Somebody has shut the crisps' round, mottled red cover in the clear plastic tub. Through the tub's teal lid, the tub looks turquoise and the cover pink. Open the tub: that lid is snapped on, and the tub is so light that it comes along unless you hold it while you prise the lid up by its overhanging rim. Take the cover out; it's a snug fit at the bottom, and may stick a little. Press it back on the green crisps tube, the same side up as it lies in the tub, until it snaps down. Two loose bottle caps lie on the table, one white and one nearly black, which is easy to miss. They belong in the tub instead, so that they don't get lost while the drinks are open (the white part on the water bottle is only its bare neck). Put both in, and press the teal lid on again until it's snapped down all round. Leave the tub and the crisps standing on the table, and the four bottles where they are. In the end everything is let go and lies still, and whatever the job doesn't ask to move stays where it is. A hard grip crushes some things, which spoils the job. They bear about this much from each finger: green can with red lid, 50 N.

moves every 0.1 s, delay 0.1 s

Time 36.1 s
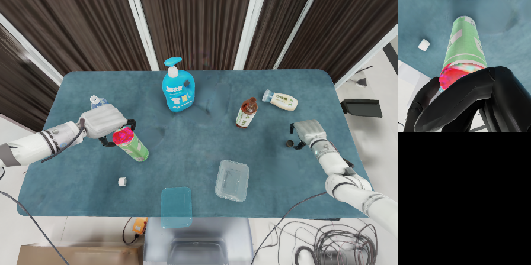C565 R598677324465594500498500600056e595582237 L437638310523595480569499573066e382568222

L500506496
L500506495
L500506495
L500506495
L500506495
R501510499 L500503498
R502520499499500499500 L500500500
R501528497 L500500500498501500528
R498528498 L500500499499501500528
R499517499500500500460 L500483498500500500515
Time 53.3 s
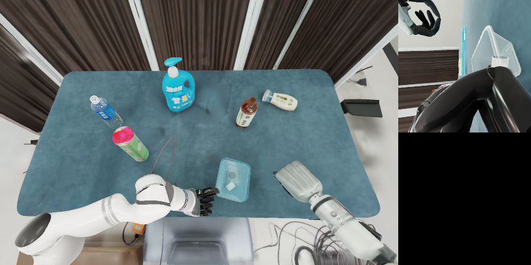C565 R570658276478597486448500586000e607553222 L518665270584518552485598490007e427603240

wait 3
L501506500500500498498
L501512500499499496498
L499514500
L499512500
L500506500
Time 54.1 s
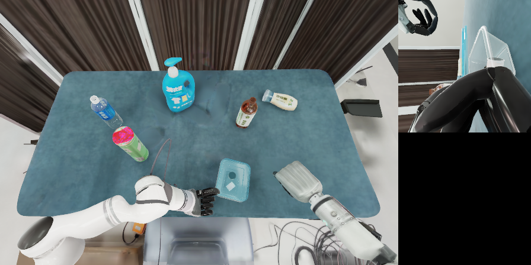C565 R570658276478597486448500586000e607553222 L518669270584516552489599489007e426605239

L499503500e499495503
L496500498500500500519e494494503
L492500495500500500519
R474504505 L483500489500500500521
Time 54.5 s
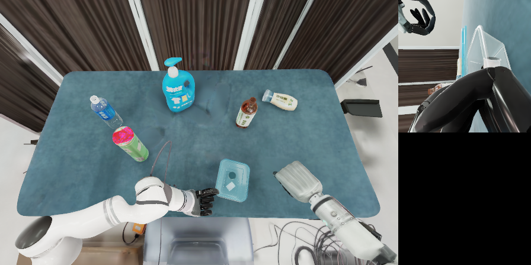C565 R570658276478597486448500586000e606555224 L517670269584515552489599489014e423605238

R447507510 L474501485500500501514
R427507511500499504500 L459495478500500501539
R430508511500500503500 L450487472500500501534
R439511509 L466493483499500501516
